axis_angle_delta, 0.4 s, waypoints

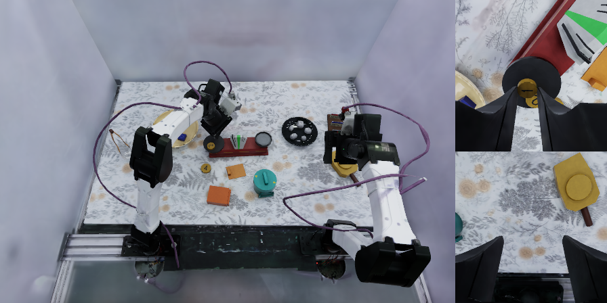R 244 -322 193, 57 0 -82, -1 -100 0, 71. L 405 85 98, 22 -29 -93, -77 -63 1, 22. Camera -174 26 968, 50 1 -87, -1 -100 -2

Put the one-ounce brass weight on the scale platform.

right position: 0.0 0.0 0.0; rotation: -0.80 0.20 0.56 0.1; gripper: 7.0
left position: 0.4 -0.1 0.3; rotation: -0.17 -0.98 0.05 1.3; gripper: 0.0
